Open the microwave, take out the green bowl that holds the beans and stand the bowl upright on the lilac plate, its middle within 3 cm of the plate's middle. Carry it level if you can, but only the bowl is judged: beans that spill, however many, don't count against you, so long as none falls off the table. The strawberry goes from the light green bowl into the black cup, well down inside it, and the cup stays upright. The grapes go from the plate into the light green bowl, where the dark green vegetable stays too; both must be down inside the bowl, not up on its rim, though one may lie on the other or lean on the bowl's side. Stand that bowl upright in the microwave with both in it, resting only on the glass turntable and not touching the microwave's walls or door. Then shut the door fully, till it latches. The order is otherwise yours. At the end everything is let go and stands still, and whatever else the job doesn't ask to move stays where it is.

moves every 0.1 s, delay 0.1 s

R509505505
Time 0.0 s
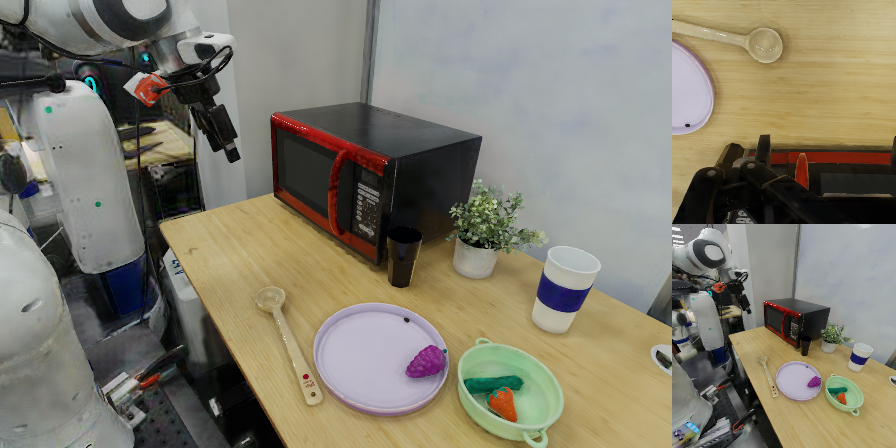C530 R450569425523597507444507582087e385486313

R517510510501499500500
R532519519502498500493
R540523524502498500493
R548527529502498501488
R551528531502498501494
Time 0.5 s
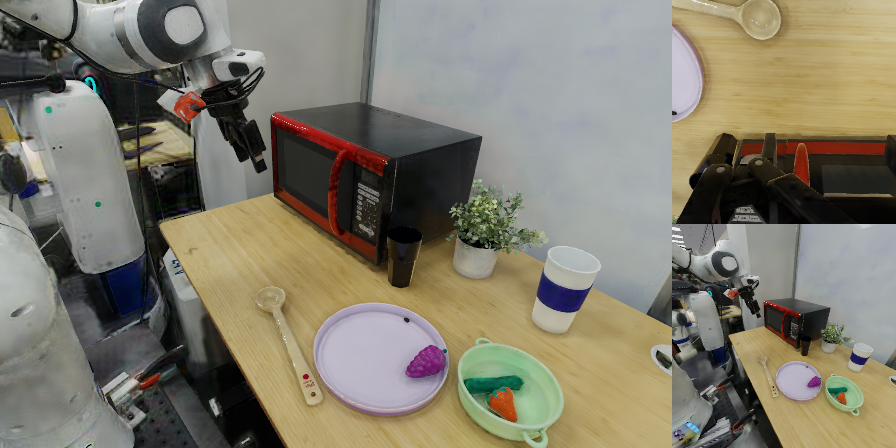C530 R463577432522597510442505581080e394483323

R552529532503498500489
R551529532503497500495
R547527530502497500491
R546523528502498500500
R536516525501499500495
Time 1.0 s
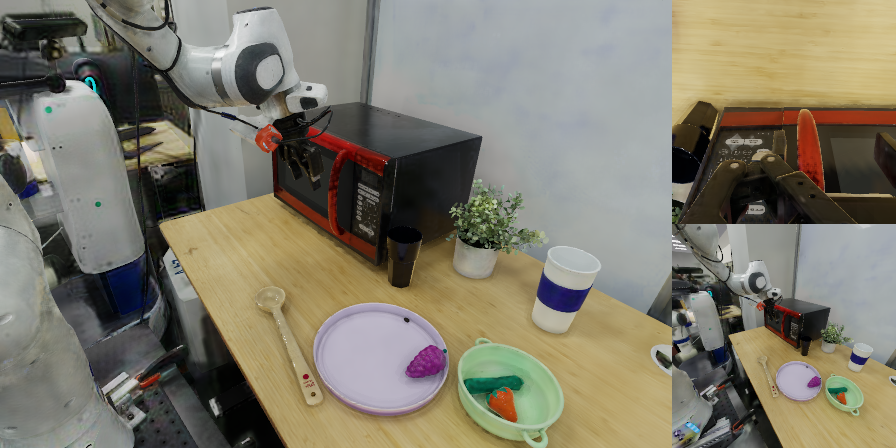C530 R491594449520597516438500579064e420483344

R527512521
R519506515
R515505511
R509502506
R505501504
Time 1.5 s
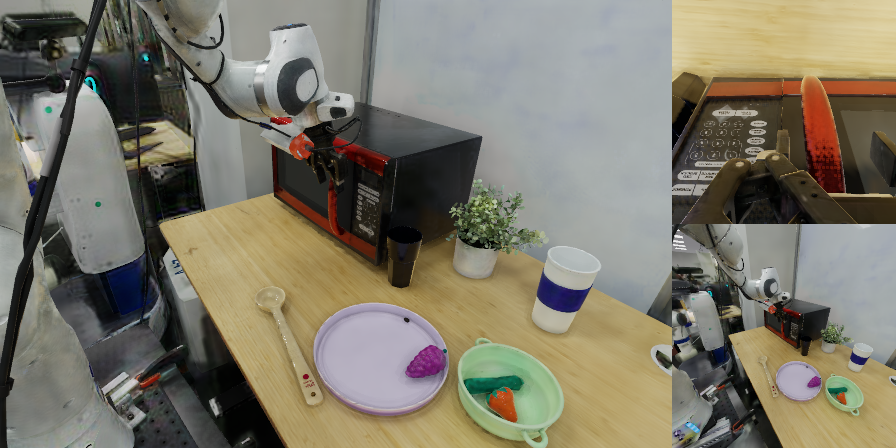C530 R501598456520597516438499579063e431487352

R502500501500500499460
R502500501500500499460
R502500501500500500460
R501500500500500500460
R501500500500500500461
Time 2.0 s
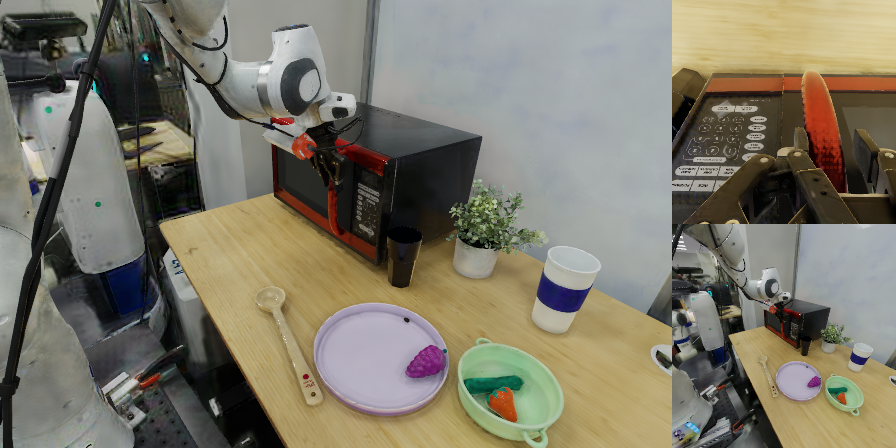C530 R501598456520597516438500579034e432487353

R499500501500500500471
R498501503500500500475
R498501503500500500475
R498501503501500500475
R498501503
R489500497500503500490
R480499491500507500490
R463498483500512500490
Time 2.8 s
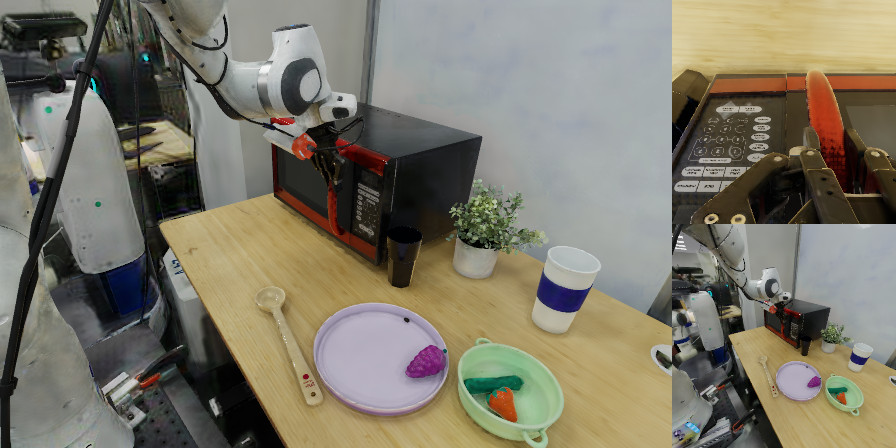C530 R500598455521596515442500581025e429486351

R451498478499515500490
R445498480499517499490
R447498484499517499490
R445498488500518499490
R444499491500518499490
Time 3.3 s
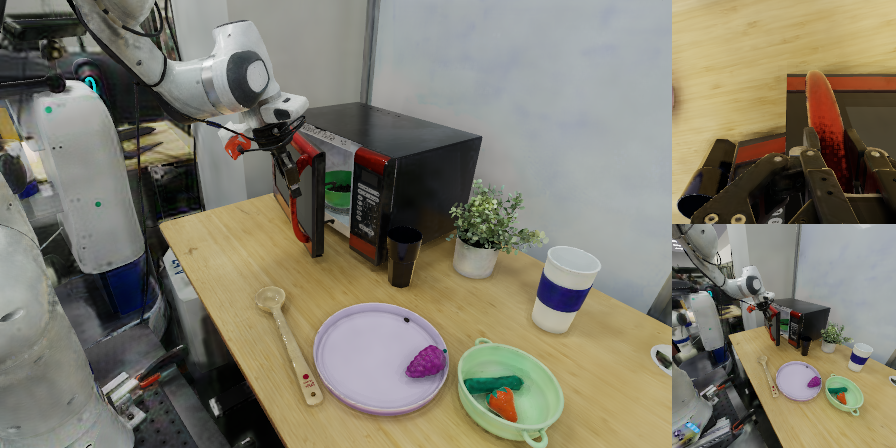C530 R473597445525597507470501595025e415482343

R445499496500518499490
R445499499499518500490
R445500503499518500490
R445500506500518500490
R446500511500518500490
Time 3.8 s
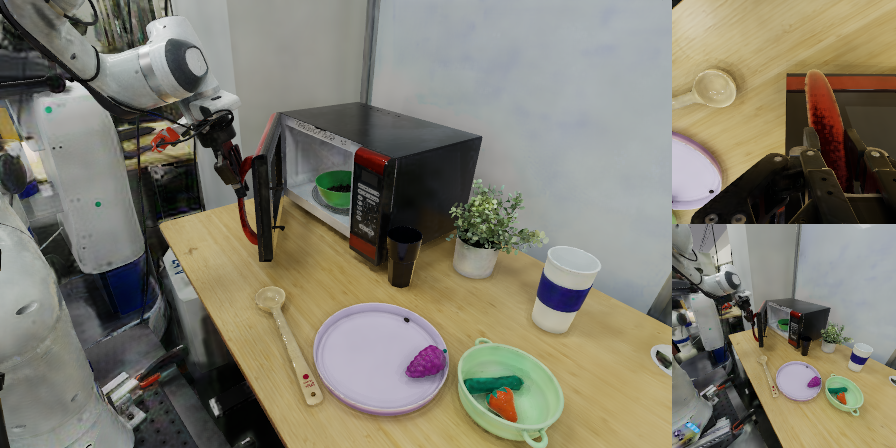C530 R444596445527596497503502600025e407481341

R447500513499518500490
R449501517499518500490
R453501519499517499490
R465502516499514499490
R475502513499511500490
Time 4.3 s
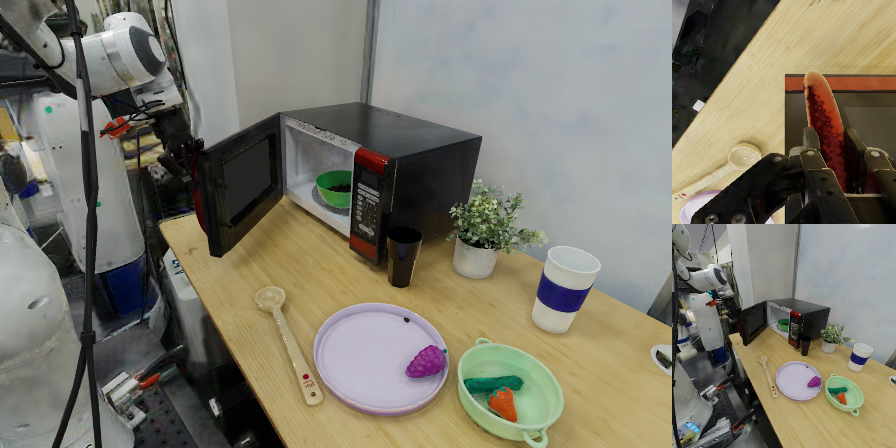C530 R419595453525596489533502594025e410483349

R490502506499505500490
R498503502
R502503499499500499525
R501503500500500500525
R501503500500500500525
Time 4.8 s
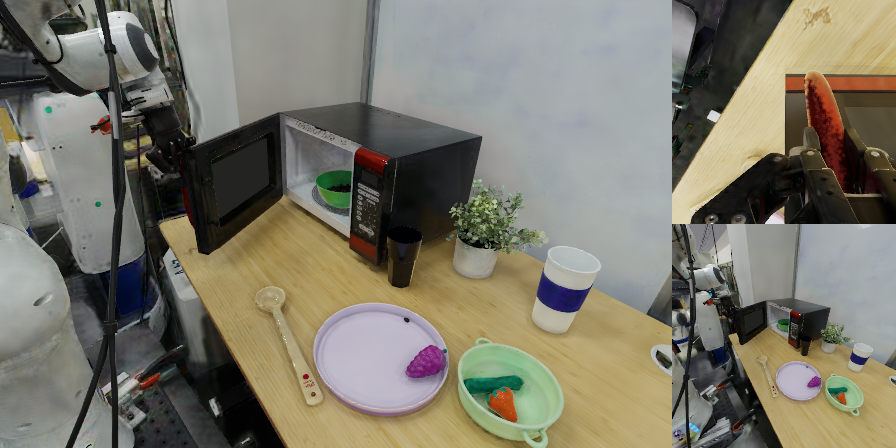C530 R415596455525596487537503593032e413485354

R502500500500500500517
R503499499500500499507
R503499499
R502499499
hold
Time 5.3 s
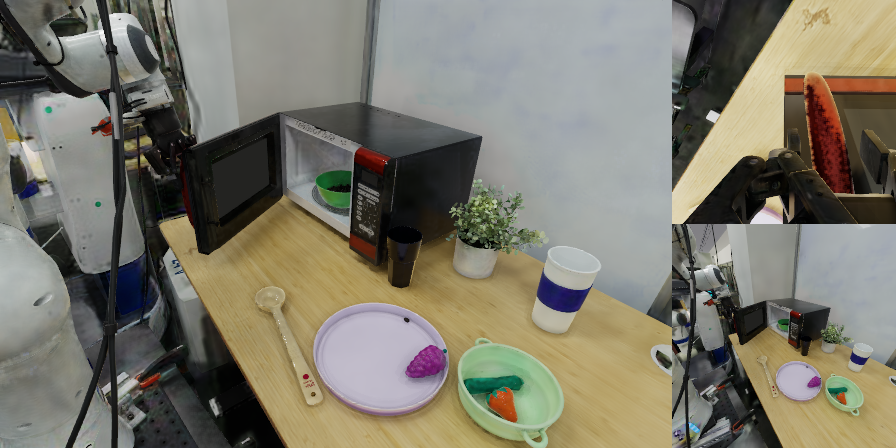C530 R415596455525596487537503593050e413484353

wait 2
R499487501
R497475502
R494453503
R492443504
R494439503
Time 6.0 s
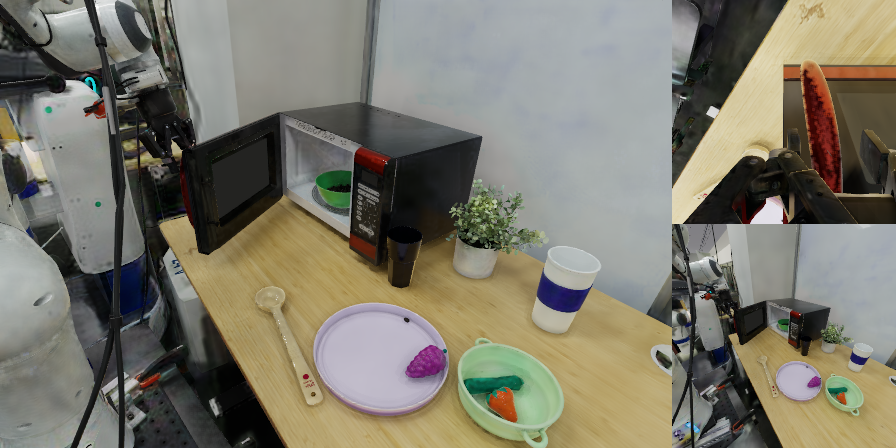C530 R414579456526596488537502593050e410483350

R496444502499501501500
R513460496500503502500
R528471491500505502500
R548484483502507503500
R553489479502508503500
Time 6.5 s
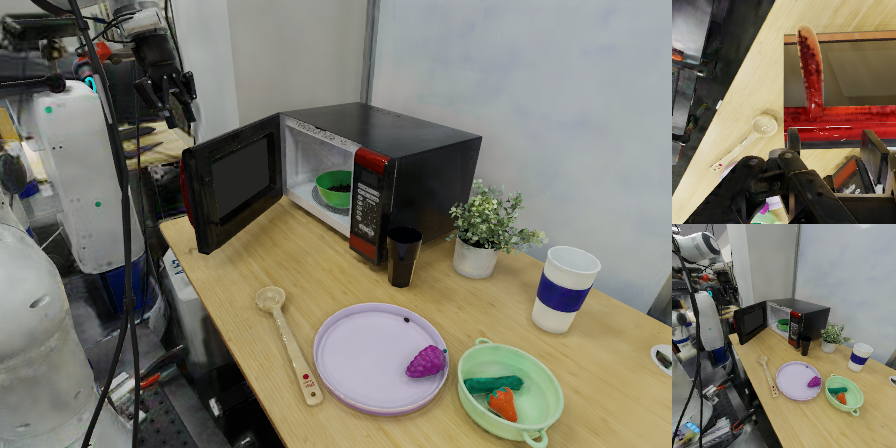C530 R424559453523596487544502590050e406482343

R560493474503508503505
R559496474503508503505
R559500472504508503506
R559502471503508503500
R557507469503508503500
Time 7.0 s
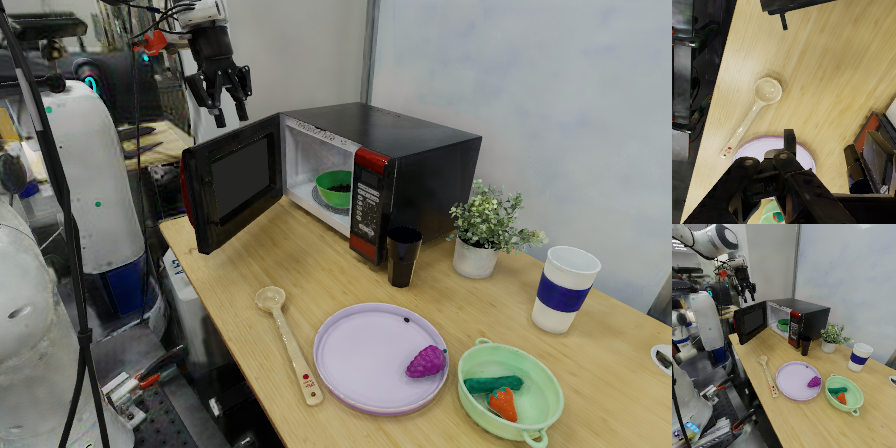C530 R457557438517598488558500581056e403481335

R557509469503508503500
R556512468503508502500
R555514467503507502500
R553517466503507502500
R553520465503507502500
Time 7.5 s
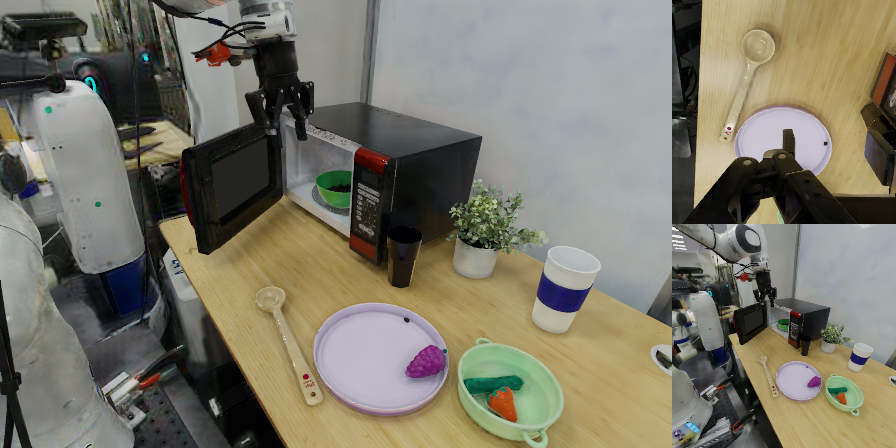C530 R486563420511599490570499571056e406481333

R551523466503506502505
R551524466503506502505
R550526464502506502500
R549528464502506502500
R547530464502505501500
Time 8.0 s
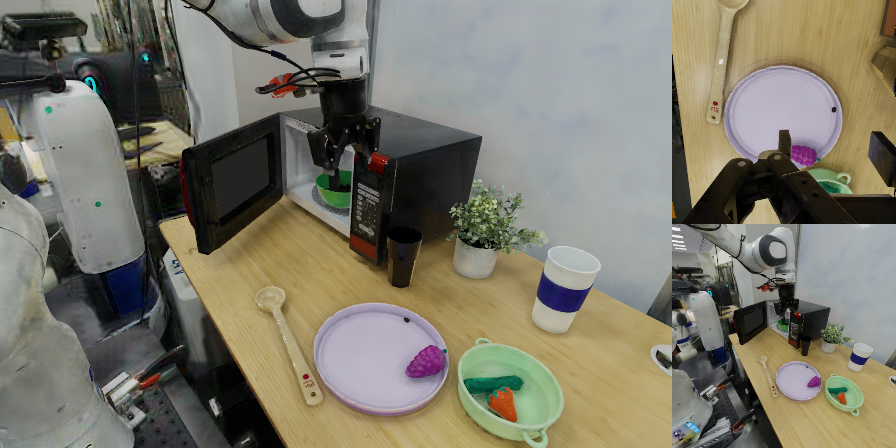C530 R513576401506600493579499562061e415481335

R547531463502505501500
R545532463502505501500
R545534463502505501500
R545535463502505501500
R543536463502505502500
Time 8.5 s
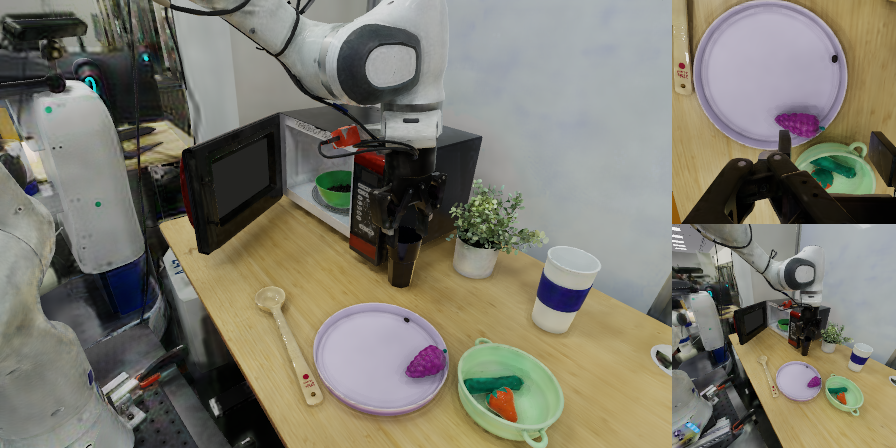C530 R536593379504600496585499553061e431484337

R542537464502504502500
R542538463502504501500
R541538463502504501500
R539539463502504501500
R535536467502504501500
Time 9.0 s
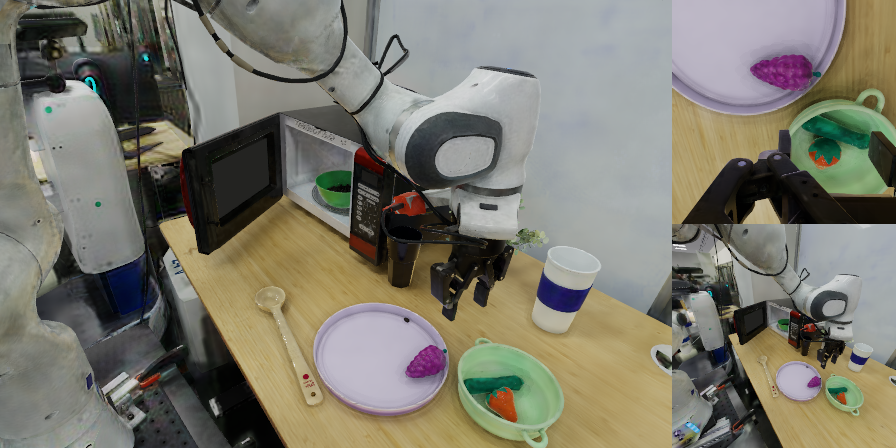C530 R556613359501600498589500545061e450492338

R531533471501503501500
R526527476501502501500
R524524478501502501500
R514514488
R505505498
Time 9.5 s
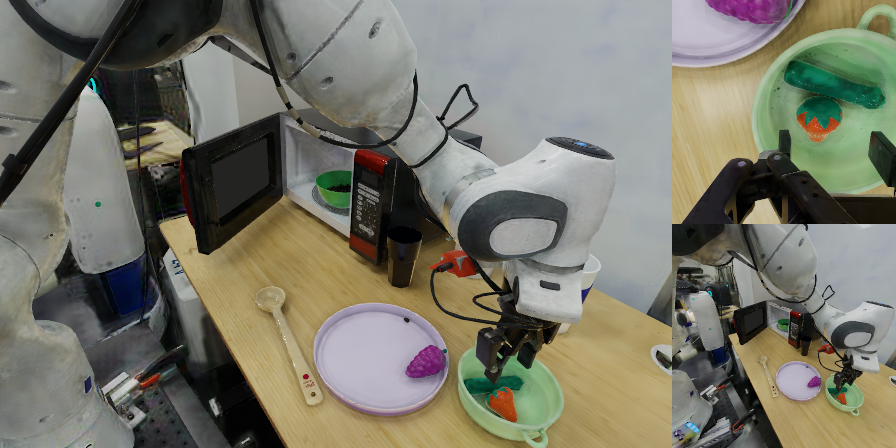C530 R568627345499600500591501541061e464501337

R500498505
R499499502
hold
hold
hold
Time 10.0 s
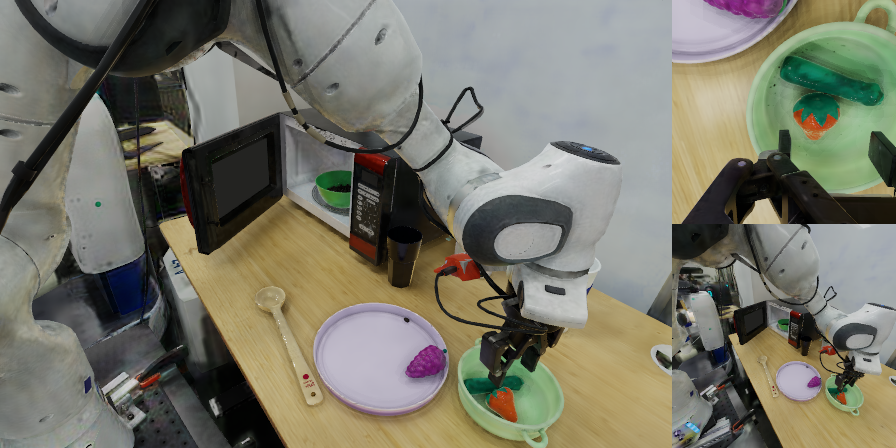C530 R568626346500600500591500541061e465502337

hold
R500509498500501500500
R500517495500503500500
R500525495500503499500
R501525497
R500520499
R501516500
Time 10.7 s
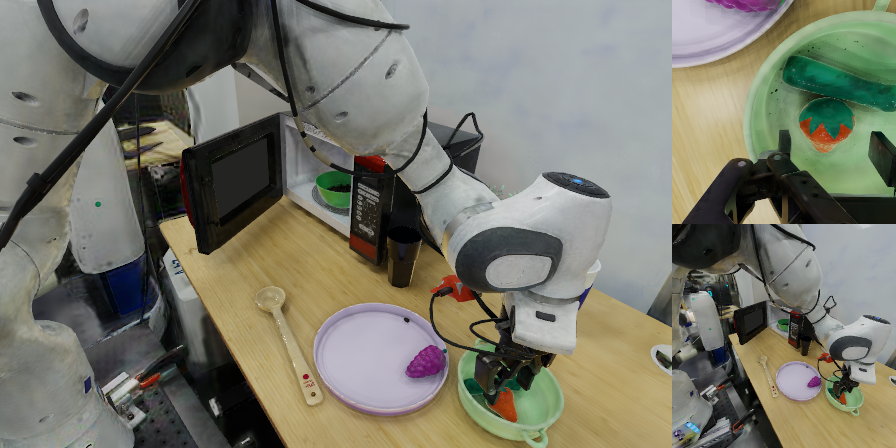C530 R568637345500600500592500539061e468505337

R502509500
R502504501
R502501501500500500460
R501501501500500500460
R500501500500500500460
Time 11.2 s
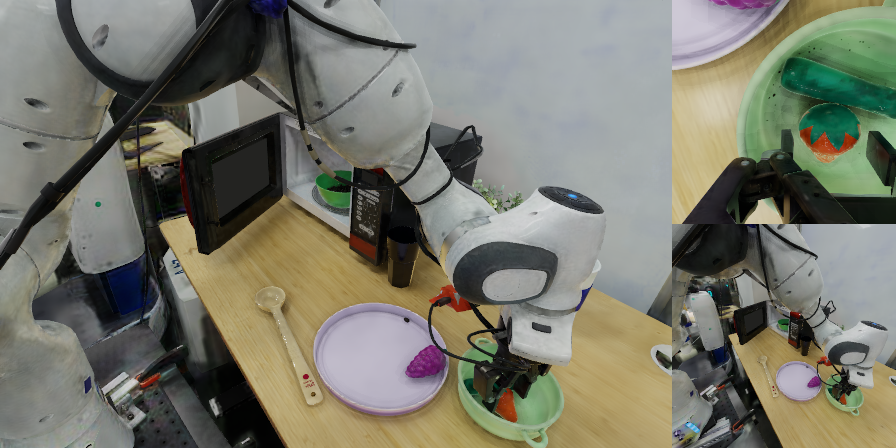C530 R568639345500600500592500539048e470507338

R501500500500500500460
R501500500500500500460
R501500500500500500460
R500500500500501500460
hold
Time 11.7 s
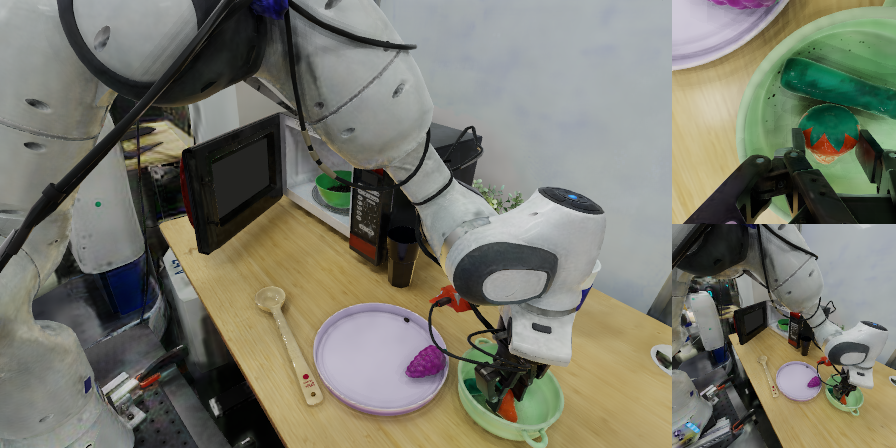C530 R568639345500600500592500538043e470507338

hold
hold
R500487500
R500475500
R498454504
R495445508
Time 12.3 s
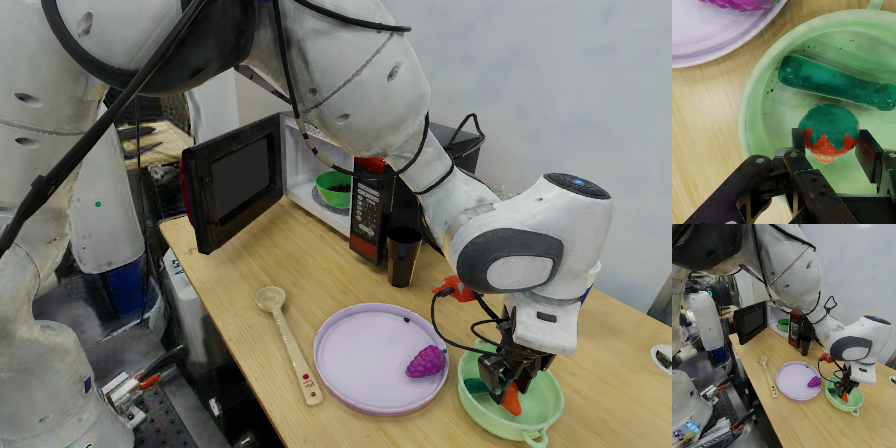C530 R569630345500600500593500538043e466503338

R489449524
R485459537
R481475553
R479482559
R477485561
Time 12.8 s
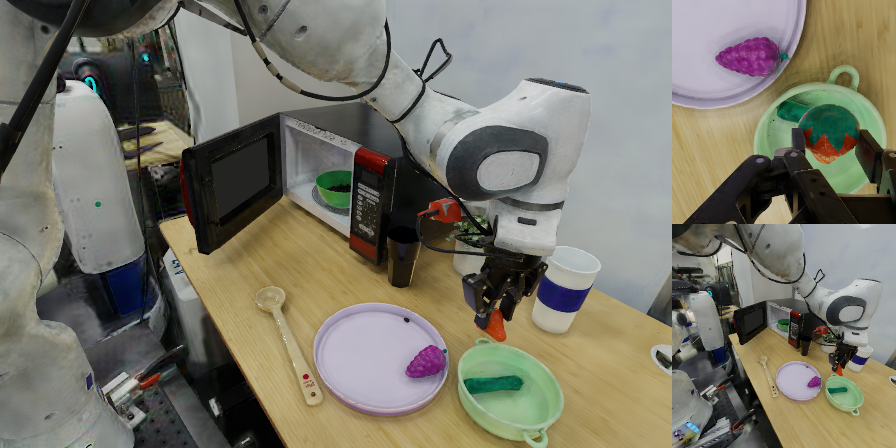C530 R561610367500600500592500538043e455495341

R478484561
R478483560
R479483560
R482486554499495500490
R484488549499490500490
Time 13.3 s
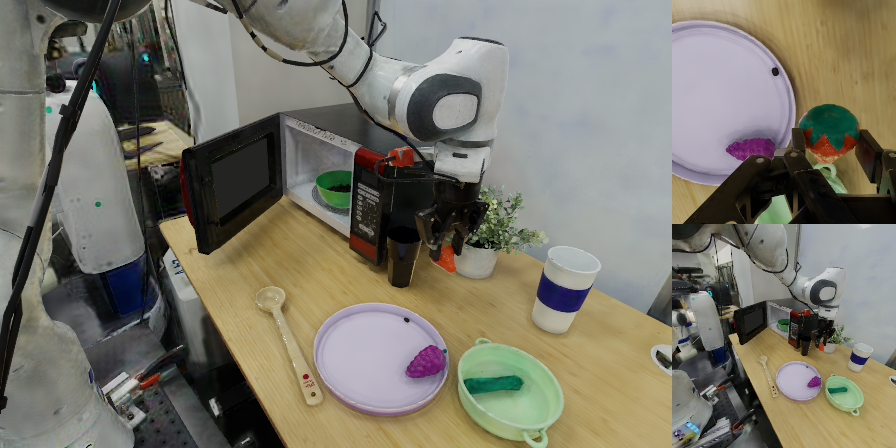C530 R550602400500600500591500541043e450493348

R490494532500483500490
R494498521500477500490
R497501509500471500490
R498501509500467500490
R498501509500465500490
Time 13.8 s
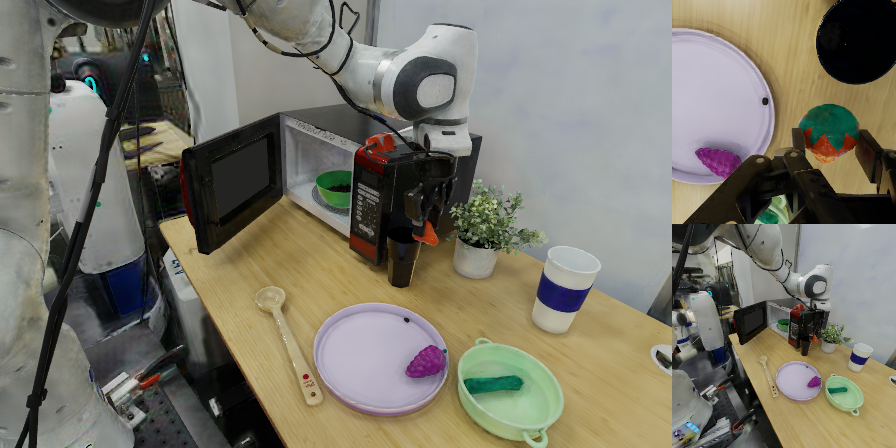C530 R546600411499600500563500578043e450494350

R499501508500465500490
R499501507500466500490
R499502507500466499490
R499501507500465499490
R498501507500465500490
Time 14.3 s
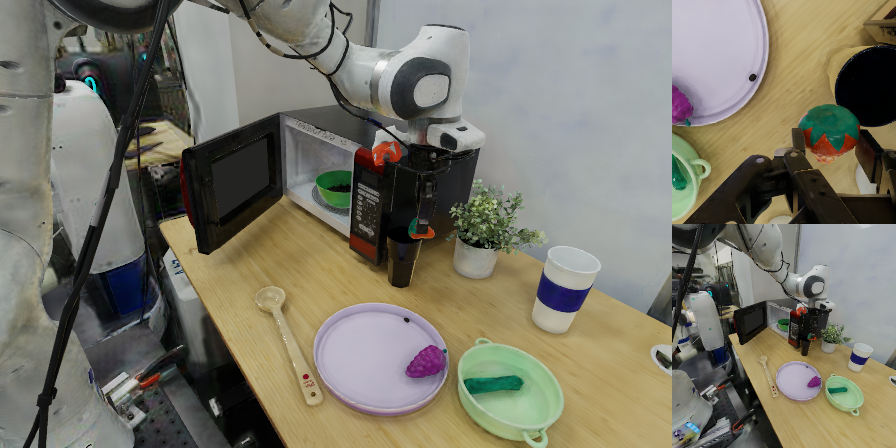C530 R545600415500600500502500600043e451495350

R498501506500465500490
R499501506500465500490
R499501506500465500490
R499501506500465500490
R499502506500465500490
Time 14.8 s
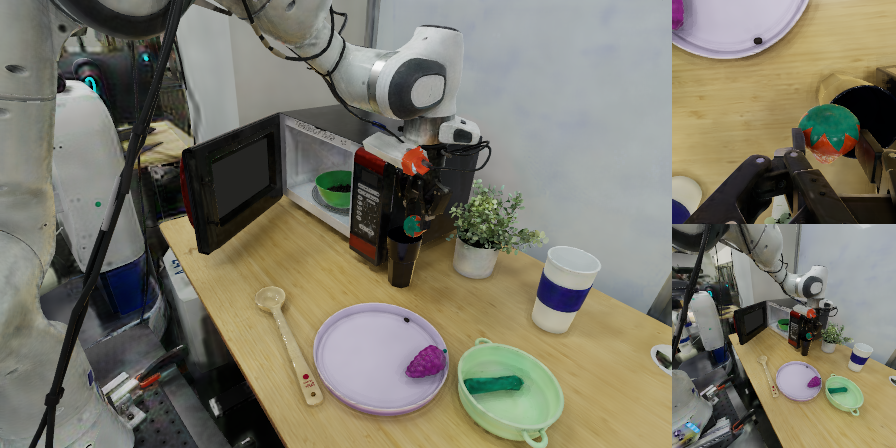C530 R544601419500600500439500579043e452495350

R498501507500465500490
R498501507500465500490
R498501507500466500490
R498501508500465500490
R498501508500465500490
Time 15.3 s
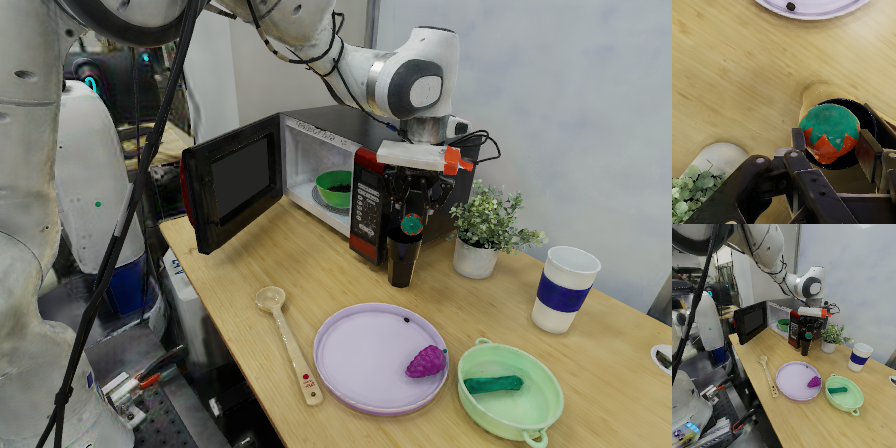C530 R542602423500600500403500525043e454496349

R497501508500467501490
R497501508500469500490
R498501508500476500490
R499501506500482500490
R500501502499491500490
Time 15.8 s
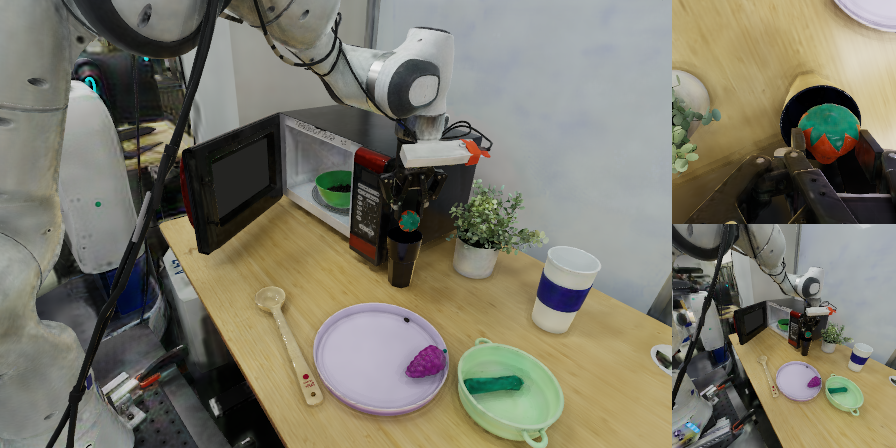C530 R541602427500600500403500475043e456497349

hold
hold
hold
hold
hold
R500506500
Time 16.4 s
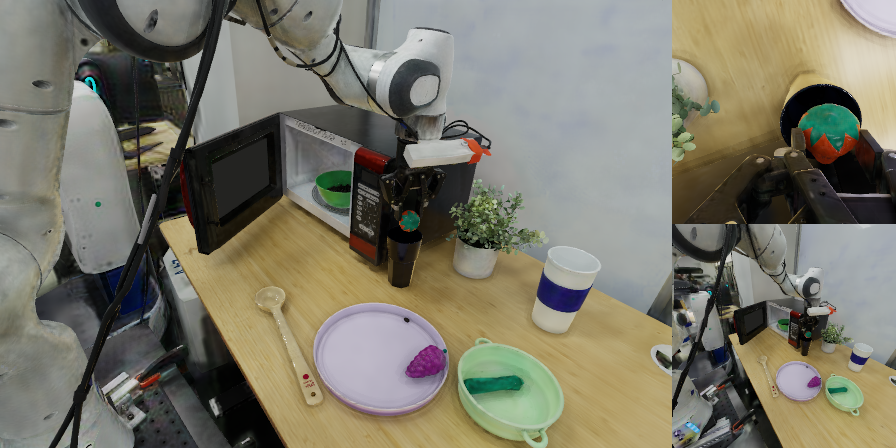C530 R541602427500600500404500473043e457498350

R500513500
R500519500
R500519500
R500515500
R500513500
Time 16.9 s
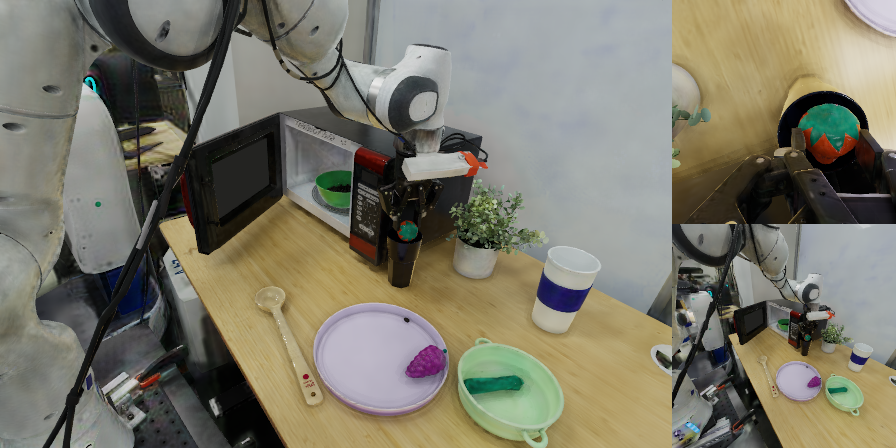C530 R540609427499600499404499473043e458500350

R500509500
R501505500
R501501500501500500517
R501501500500500500517
R500502500500500500517
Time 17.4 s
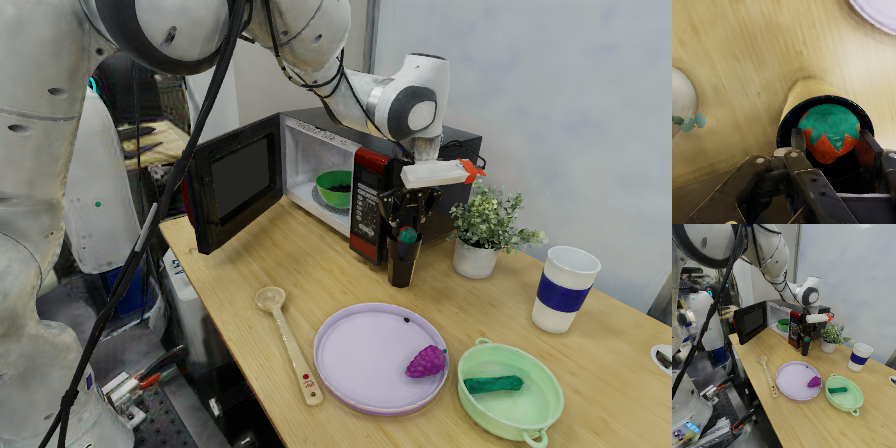C530 R540612427500600500404499473046e459500350

R500501500500500500511
hold
hold
hold
hold
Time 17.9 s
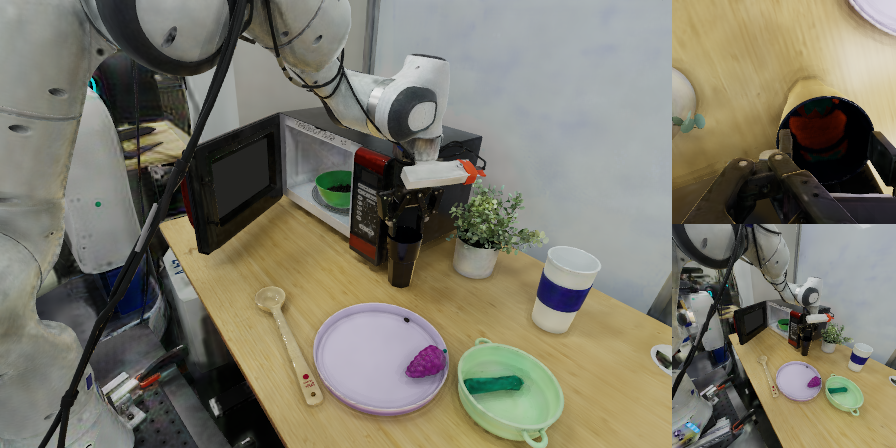C530 R540612427499600500404499473060e458500350

R500488500
R500476499
R500474488501503500500
R500483478501506500500
R503503459502512500500
R503513450503516499500
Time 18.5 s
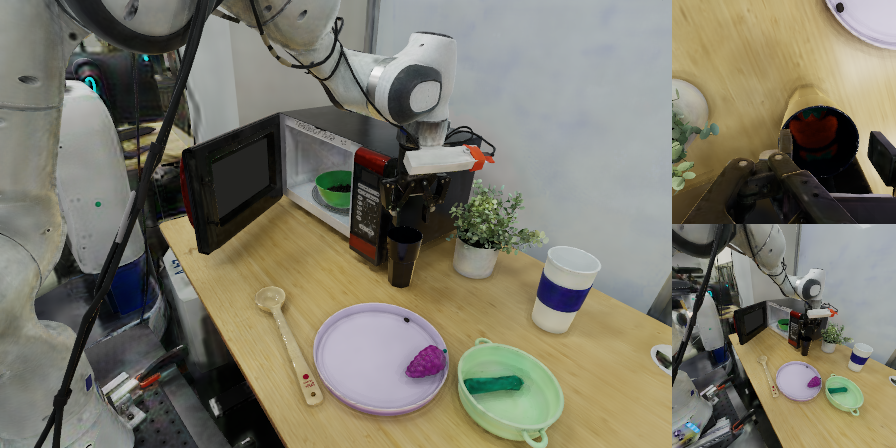C530 R542604418500600500401500483060e454495346

R502520439504524498500
R501521437504530497500
R499521443504533497500
R498521450505534497500
R497520459505534497500
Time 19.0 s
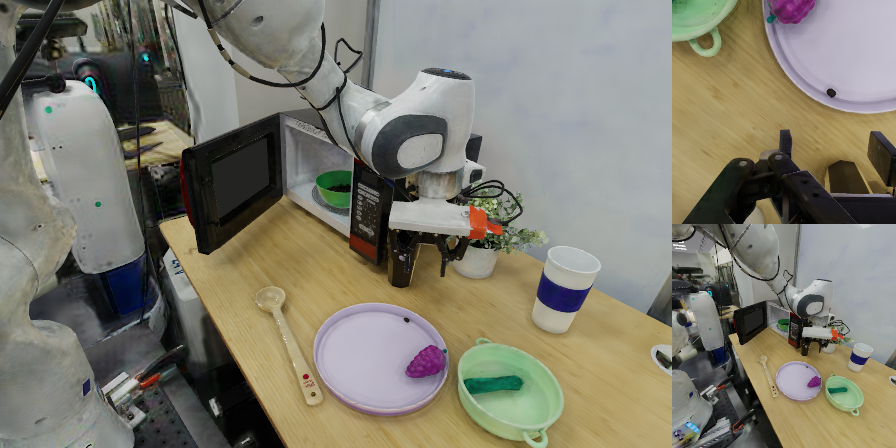C530 R543614387506600506407503538060e447490339

R497518462505535496500
R496517468504535496500
R495517470504535497500
R495516474504533497500
R496515476504531497500
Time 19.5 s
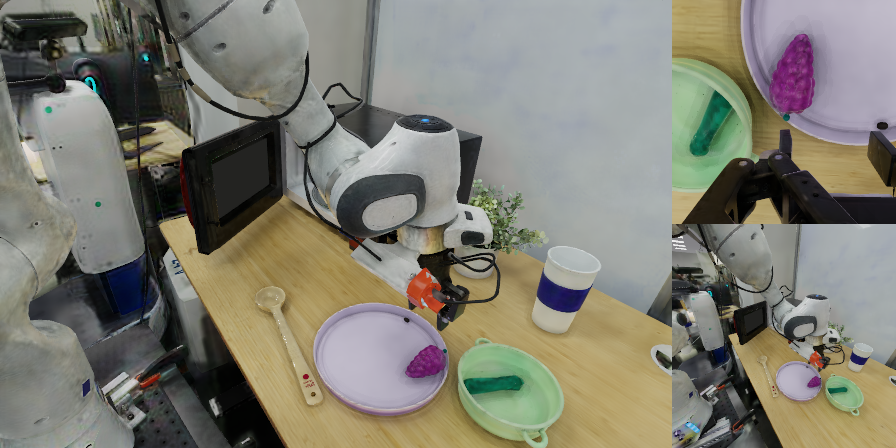C530 R542623370516598507450502587060e444488337

R496511483503524498500
R497508488502518498500
R499504495501509499500
R499503498
hold
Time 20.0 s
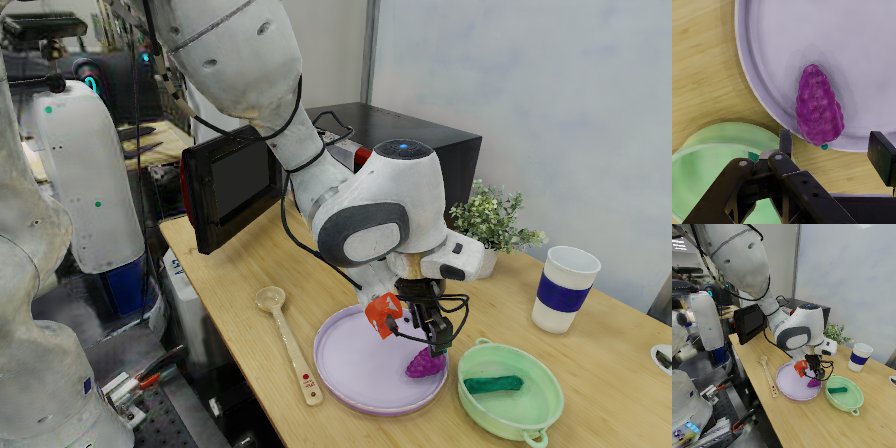C530 R541627364520598505475500597060e446489337

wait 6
R501508501500499500500
R503516501500498500500
R505523501500497500500
R506523501500496500500
R505519501500496499500
